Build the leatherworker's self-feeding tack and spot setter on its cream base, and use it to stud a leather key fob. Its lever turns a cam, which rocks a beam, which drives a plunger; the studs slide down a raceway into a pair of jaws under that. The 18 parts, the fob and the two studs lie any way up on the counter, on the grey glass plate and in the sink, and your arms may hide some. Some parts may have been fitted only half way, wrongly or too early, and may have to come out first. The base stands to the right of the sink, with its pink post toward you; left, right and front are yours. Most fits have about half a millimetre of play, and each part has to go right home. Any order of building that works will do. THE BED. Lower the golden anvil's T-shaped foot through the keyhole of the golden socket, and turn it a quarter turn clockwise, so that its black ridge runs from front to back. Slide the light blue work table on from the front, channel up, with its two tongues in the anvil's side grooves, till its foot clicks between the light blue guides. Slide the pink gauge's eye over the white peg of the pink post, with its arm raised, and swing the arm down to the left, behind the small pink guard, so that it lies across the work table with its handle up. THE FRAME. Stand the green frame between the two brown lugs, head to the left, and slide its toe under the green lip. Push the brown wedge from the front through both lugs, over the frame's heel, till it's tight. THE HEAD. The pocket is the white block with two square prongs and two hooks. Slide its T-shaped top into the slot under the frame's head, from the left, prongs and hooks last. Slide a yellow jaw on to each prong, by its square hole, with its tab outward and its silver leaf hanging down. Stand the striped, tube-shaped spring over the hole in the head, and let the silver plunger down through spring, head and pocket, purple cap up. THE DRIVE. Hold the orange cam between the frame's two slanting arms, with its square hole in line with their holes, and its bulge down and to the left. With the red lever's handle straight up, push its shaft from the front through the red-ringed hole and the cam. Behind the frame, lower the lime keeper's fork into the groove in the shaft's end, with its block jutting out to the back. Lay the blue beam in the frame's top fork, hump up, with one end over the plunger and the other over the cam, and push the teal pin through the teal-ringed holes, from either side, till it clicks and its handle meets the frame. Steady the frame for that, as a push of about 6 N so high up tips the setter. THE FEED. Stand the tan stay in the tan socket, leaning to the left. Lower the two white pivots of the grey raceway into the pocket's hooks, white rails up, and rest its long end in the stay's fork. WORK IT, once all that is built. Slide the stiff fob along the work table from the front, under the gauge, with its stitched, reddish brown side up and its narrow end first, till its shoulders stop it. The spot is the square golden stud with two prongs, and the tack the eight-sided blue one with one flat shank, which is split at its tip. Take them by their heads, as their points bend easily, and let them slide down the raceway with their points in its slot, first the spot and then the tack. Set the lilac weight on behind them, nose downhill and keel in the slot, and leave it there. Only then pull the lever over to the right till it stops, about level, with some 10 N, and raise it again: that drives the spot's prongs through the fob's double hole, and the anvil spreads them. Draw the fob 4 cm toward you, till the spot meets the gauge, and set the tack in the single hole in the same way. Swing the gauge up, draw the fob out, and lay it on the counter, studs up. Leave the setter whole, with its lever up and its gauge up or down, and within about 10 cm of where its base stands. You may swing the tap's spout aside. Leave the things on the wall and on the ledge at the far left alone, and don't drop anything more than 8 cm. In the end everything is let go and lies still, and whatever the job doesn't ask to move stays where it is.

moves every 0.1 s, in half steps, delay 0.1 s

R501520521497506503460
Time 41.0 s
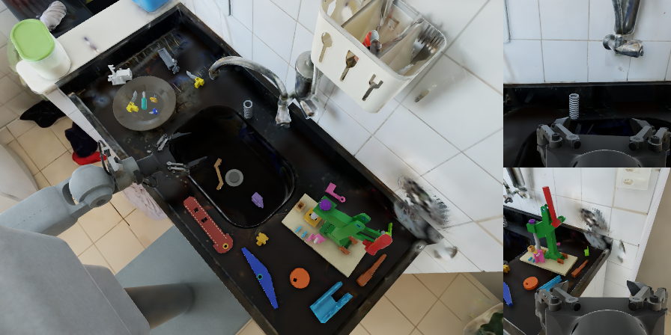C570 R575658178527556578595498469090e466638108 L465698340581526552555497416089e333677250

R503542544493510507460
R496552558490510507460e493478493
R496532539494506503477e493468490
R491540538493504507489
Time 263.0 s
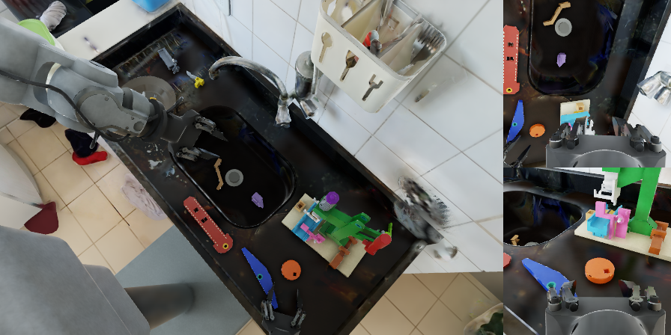C570 R525724245521558579597500474067e532600146 L486655318557582508550458575040e364556335

R506504497
R504502499
hold
hold
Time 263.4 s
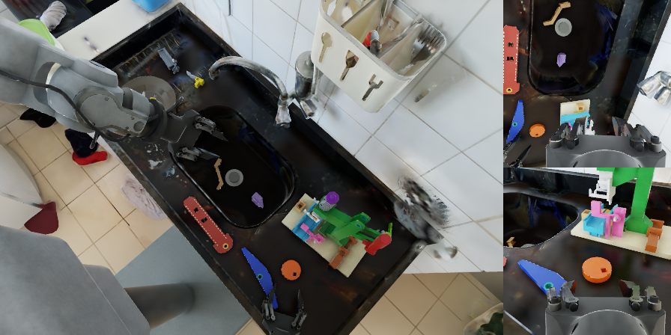C570 R526725245523558578596501472067e530602144 L486655318557582508550458575040e364556335

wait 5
R505506520499504501500
R510510537496506501500
R509504536497506503500
R499508528e515514522
R499512525499500501500e519512529
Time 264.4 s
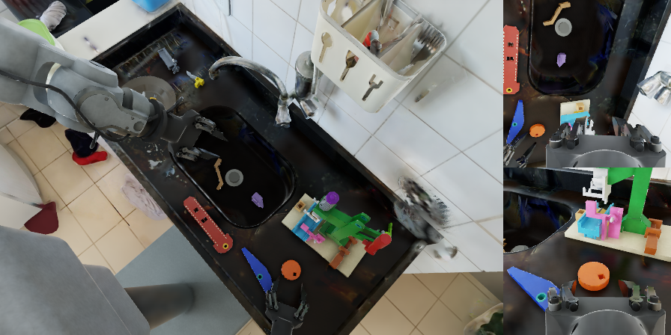C570 R529726250525560576595501468067e531606144 L486655318557582508550458575040e364556335

R503514521
R499512517
R499508514500500500500
R499506514
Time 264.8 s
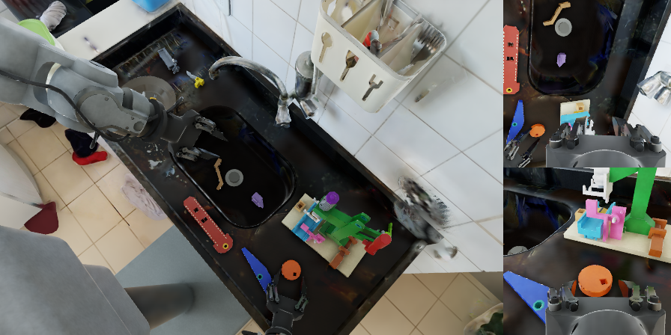C570 R530728254526561575594501467067e534608150 L486655318557582508550458575040e364556335

R498504510
R500504508
R500506508
R500506511e503510506
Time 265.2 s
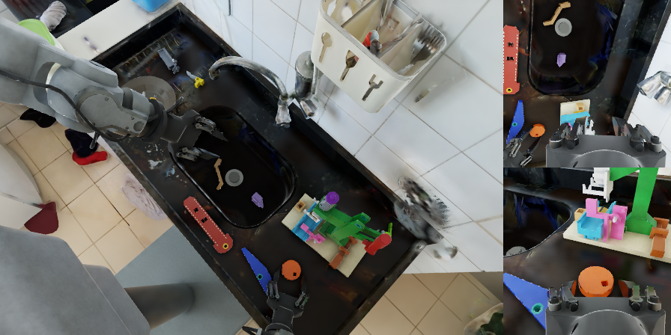C570 R530730255526561575594501467067e536608153 L486655318557582508550458575040e364556335

R498506510e500510500
R498502504
hold
hold
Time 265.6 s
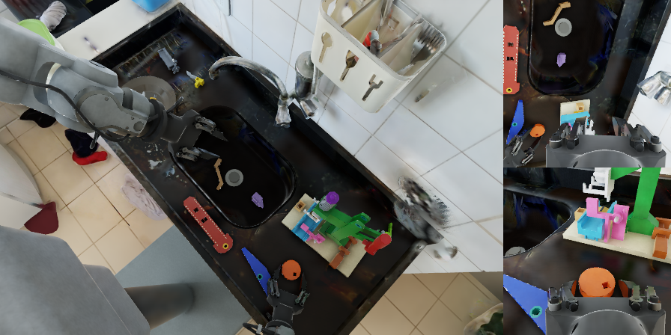C570 R530730256526561575594501467067e536610153 L486655318557582508550458575040e364556335

hold
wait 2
R499500501500500500460
R500500500500500500460
R500500500500500500460
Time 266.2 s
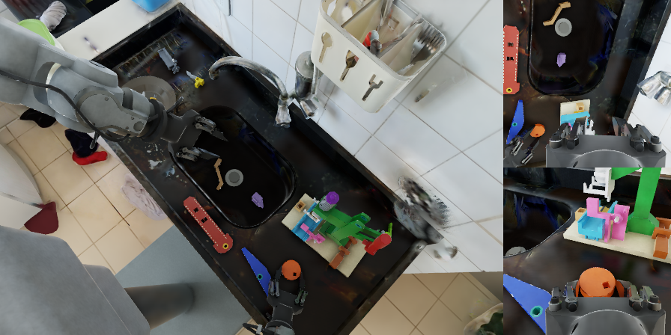C570 R530730256526561575594501467056e536610153 L486655318557582508550458575040e364556335

R500500500500500500460
R500500500500500500460
R500500500500500500460
hold
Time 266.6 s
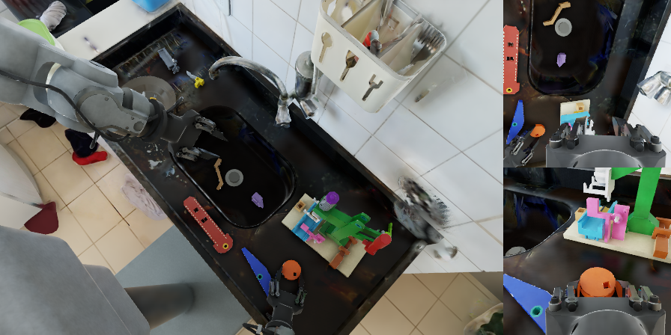C570 R530730256526561575594501467054e536610153 L486655318557582508550458575040e365556335

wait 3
R500494500 L526496484492504494500
R500488500 L552494468482508489500
R501484501 L561494468481508488500
R503472503 L562492470481506488500
R501462501 L564492466478506488500
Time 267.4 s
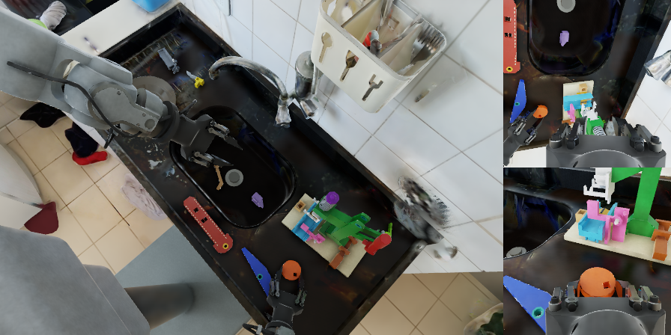C570 R530729256525561575595501467054e534609150 L495654311563578496551463577040e370558338

R503458503 L561492468478508488500
R521462499503496492490 L561494471479508486500
R537466496505490482490 L565494470479506486500
R547472489505490479490 L561494468479506489500
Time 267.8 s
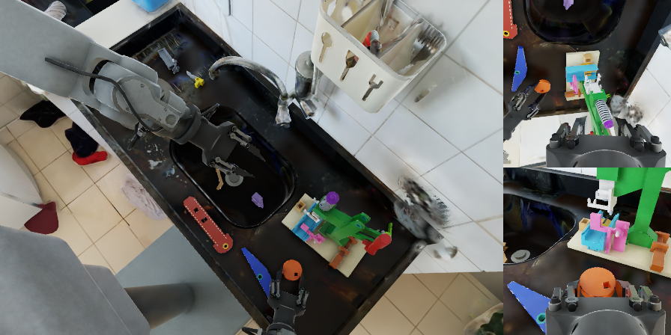C570 R531722256525560576596497471054e528608140 L508652304569570481553470579040e378563342

R552476482505490479490e412546399 L562492470478506488500
R560472477505490479490 L565492470479506486500e547544524
R566470471506494480490e392560407 L561496471481506488500
R563468477508494479490e426540443 L562492467478508488500
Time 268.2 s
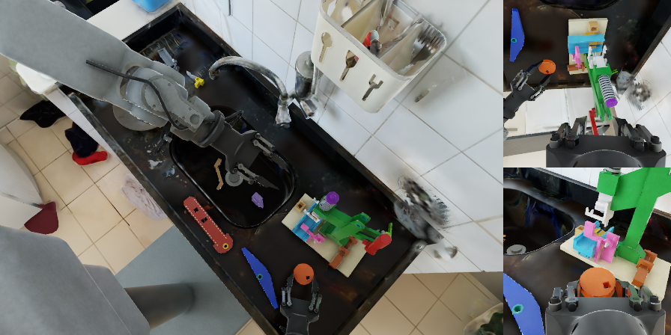C570 R538718253524555580597484483054e514614125 L520651297573560467554477581040e387569346

R556472484507492478490 L565492467476508486500
R546476488504490480490 L562494473479506486500
R536478491502488479490 L561496471481506488500
R533474497504488477490 L563492468478506488500
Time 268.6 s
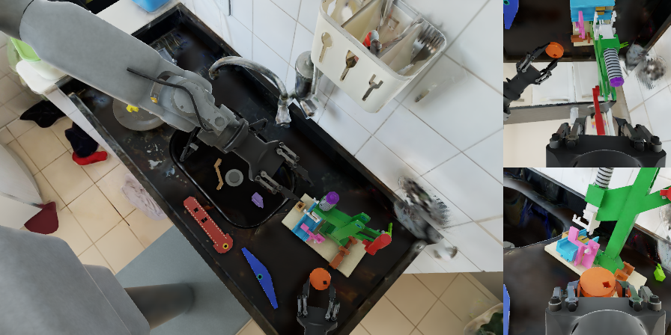C570 R547712251525548584595470490054e505618118 L532649289576547455558485580040e398577349

R528478498504488480490 L562494470479506489500
R530478500504488480490 L562494473481506488500e554562505
R531478501504486477490 L565492470479506486500e557568502
R528476504502486479490 L563494471478506488500
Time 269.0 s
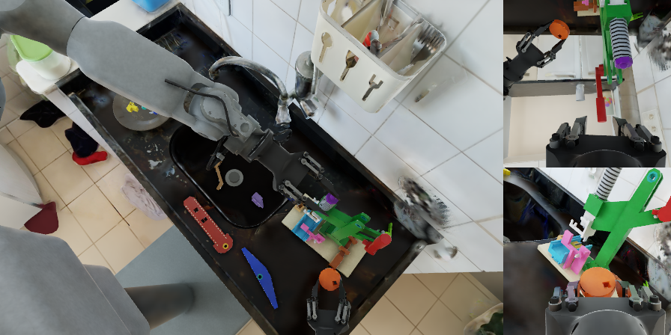C570 R552708251523542588590456498054e505619118 L544647282577533445561491579040e410587350

R528476504502488479490 L563494471478506488500
R530472505505486479490 L568492473478506488500
R530474503504486480490 L563494474479506486500
R535472503504484475490 L539496492489502491500
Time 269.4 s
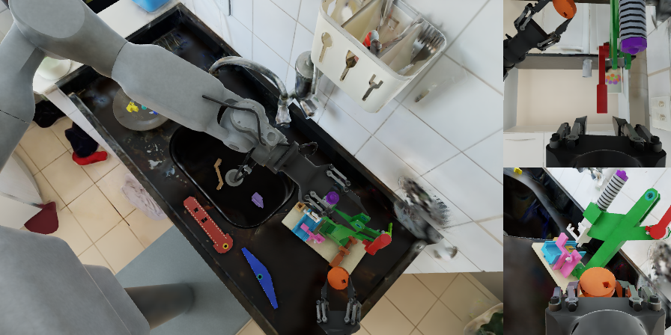C570 R557703251519537591582444505054e506618119 L556646274575516436565498576040e421598348

R538466506505482470490 L515502505
R542466504504480469490 L504496507
R541464506504480469490
R541464506505480468490
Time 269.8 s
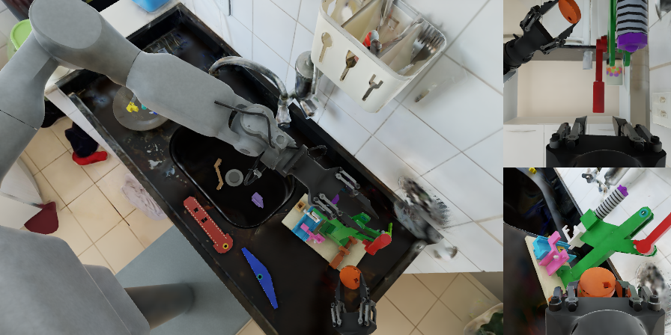C570 R563697252513530594568428514054e511616122 L559646274575513435565499576040e425602347

R539466507505480468490
R541468506503480468490
R539468507501478469490
R539466507504478469490
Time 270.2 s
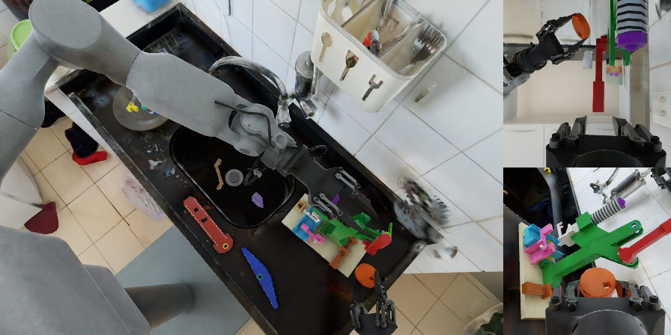C570 R570690253505525597548414519054e518612129 L559645274575513435565499576040e425602347

R539468507504478469490
R537474504501478469490 Le497510503
R535470506501478469490 Le497510503
R534470510500476467490
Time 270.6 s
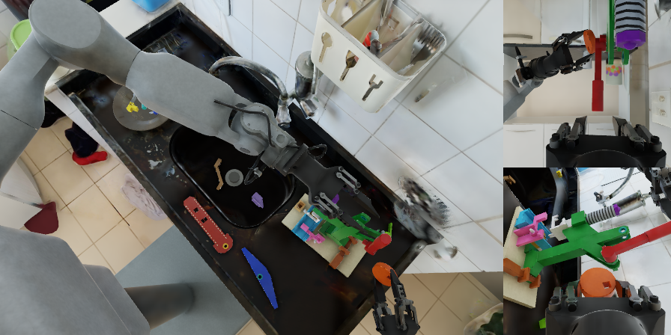C570 R577683254496520598525405520054e528603141 L559645274575513435565499576040e424602347

R535468511503478468490
R526474517501478469490
R522472523503480470490e526484560
R513480520502488482490e521482552
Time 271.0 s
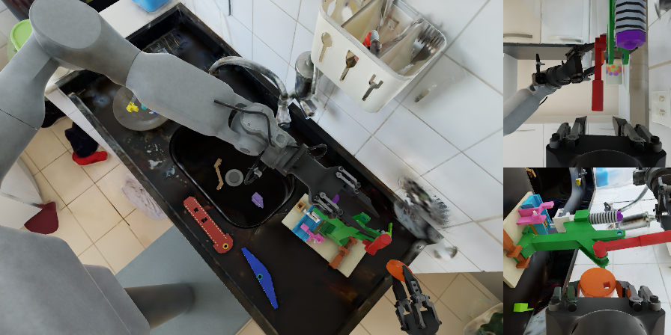C570 R583676256485520597500402520054e535599153 L559645274575512435565499576040e424603347

R499492520500490489490
R494492520502492490490
R495488521502494490490
R495488518500494492490
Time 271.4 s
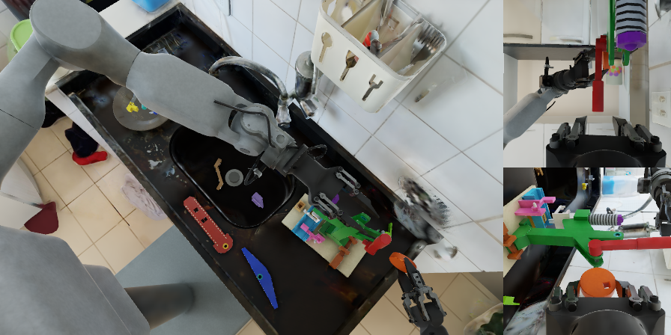C570 R583674259481521596489402519054e538596160 L559645274575513435565499576040e424603347

R497488517502496493490e506486524
R498488515503496494490e508486526
R495494513500494494490
R498494513500496494490
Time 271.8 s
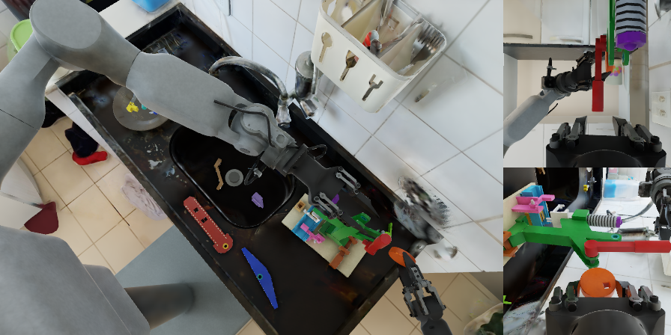C570 R582672262479521595484403518054e538595163 L559645274575513435565499576040e424603347

R500492511502496496490
R500494508
R500496506
hold
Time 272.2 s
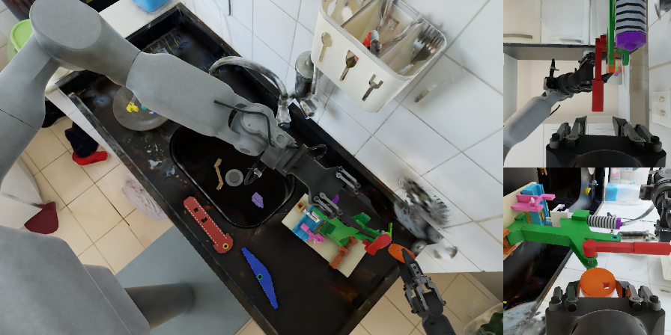C570 R582672264477521595482403517054e539594165 L559645274575513435565499576040e425603347

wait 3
L510518488
L519534479
L515534478
L516522485
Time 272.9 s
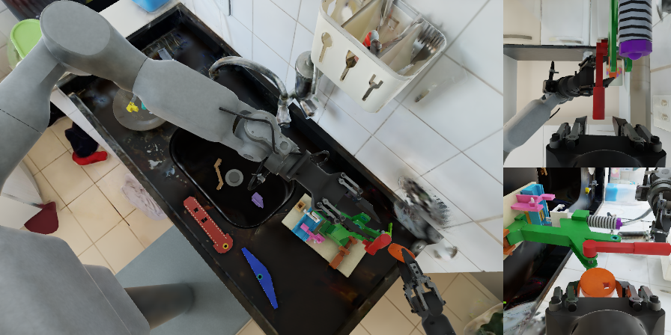C570 R582672264477521595482403517054e539594165 L561649271575512435565499576040e427605346

L520512487501500499500
L519510482e516524491
L515508486e509526495
L512506489
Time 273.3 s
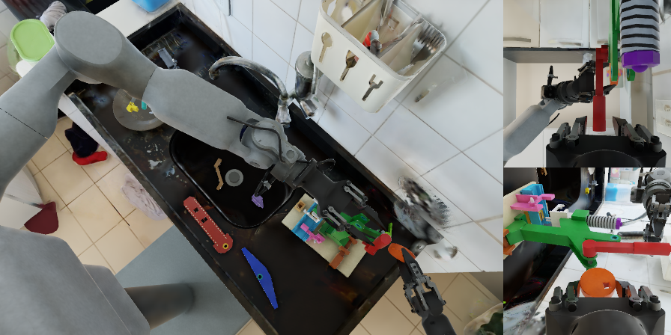C570 R582671264477521595482403517054e539594165 L565652269575513435565498576040e431609344

L510504490
L510504490
L512502489
L510500488
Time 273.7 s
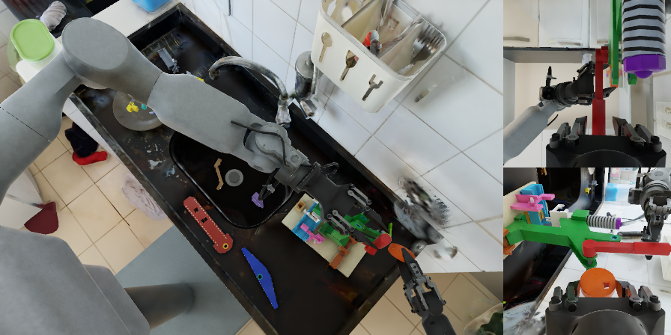C570 R582671264477521595482403517054e539594165 L567653267575513436565498576040e432611343

L507500493e503514497
Le499512501
hold
hold
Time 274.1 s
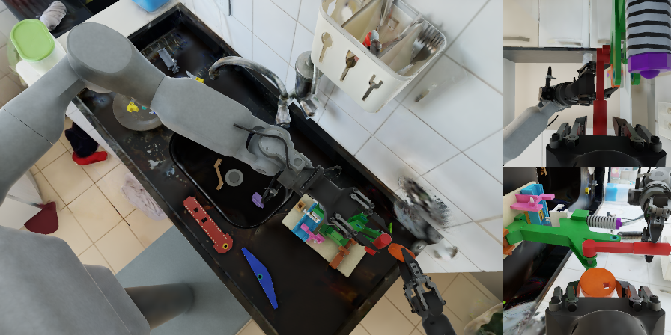C570 R582671264477521595482403517054e539594165 L568653266575513435565498576040e433613342

hold
hold
L500500500501500499460
L500500500501500499460
L500498500500500500472
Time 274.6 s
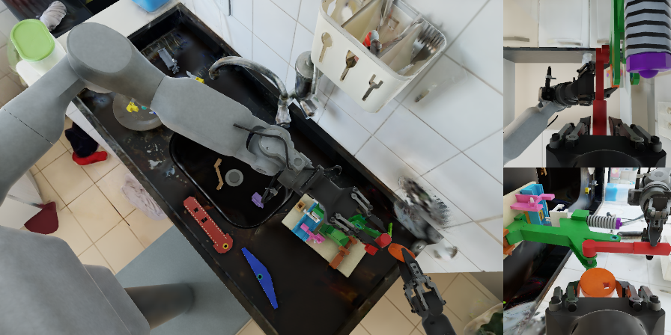C570 R582671264477521595482403517054e539594165 L568653266575513435565498576024e433613342

L500500500500500500482
L500500500500500500481
L499500499500500500481
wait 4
L497500497
L496500496
L493500493
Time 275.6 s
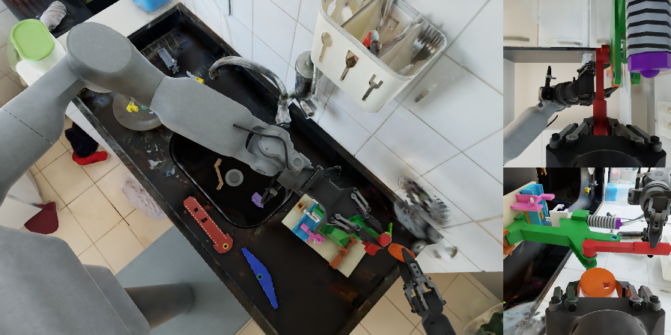C570 R582671264477521595482403517054e539594165 L568653266575512436565498576019e433613342

L493500493
L493500493
L495498491
L496498493e494512503
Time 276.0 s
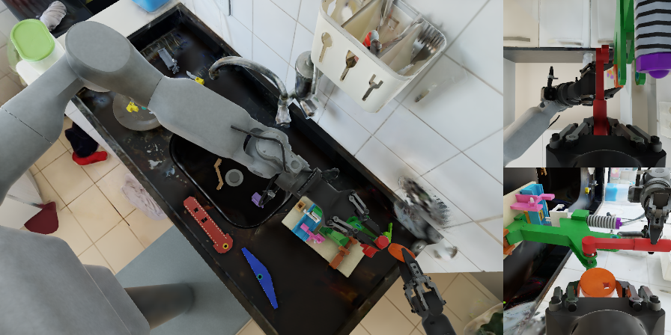C570 R582671264477521595482403517054e539594165 L566653265576513436565498576019e433612343

L497500497e494514503
hold
hold
hold
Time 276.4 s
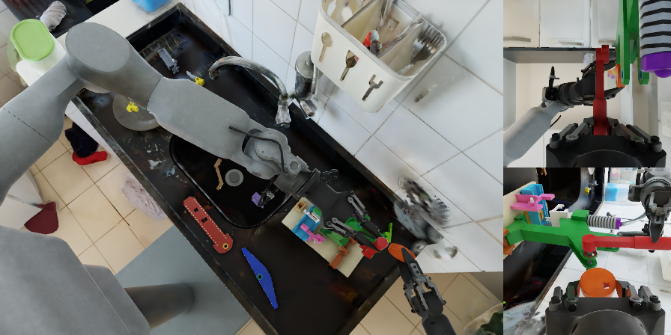C570 R582671264477521595482403517054e539594165 L566653264575513436565498576019e432614343

hold
L492498491497500497490
L484498485494500497490
L477498478492502497490
L477498478493502495490
L478500479493500495490
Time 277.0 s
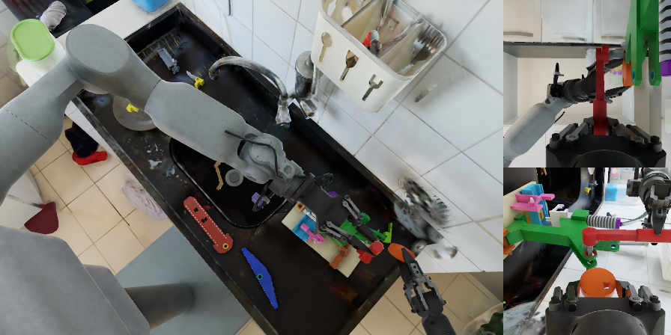C570 R582671264477521595482403517054e539594165 L563653262576509435565499576019e430616344

L478500479494502497490e486528505
L484502485e487526504
L487498498490500493490
L487498504489500488490
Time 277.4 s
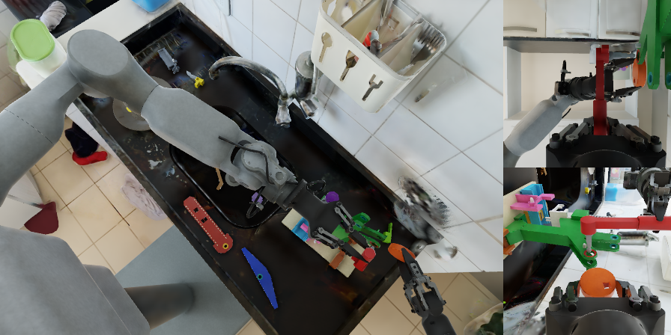C570 R582671264477521595482403517054e539594165 L559652259575504434566499575019e428621344

L487508504489500491490
L490506507490498490490e482552498
L488506508489498488490e479564495
L488504508486498488490
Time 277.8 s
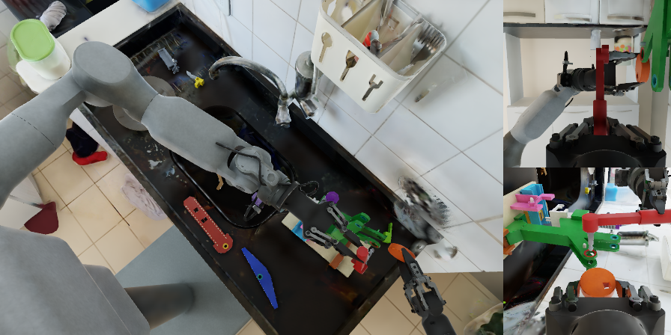C570 R582671264477521595482403517054e539594165 L557653259575493434566499575019e426628344

L495502507493500493490
Le494516497
L503496503e496510498
hold
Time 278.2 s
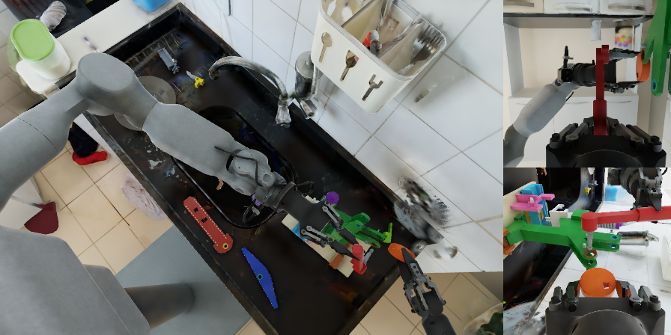C570 R582671264477521595482403517054e539594165 L556653260575488435566500575019e424634344

hold
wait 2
R497502503504504504490
R493504504508506509490
R490510501507504510490
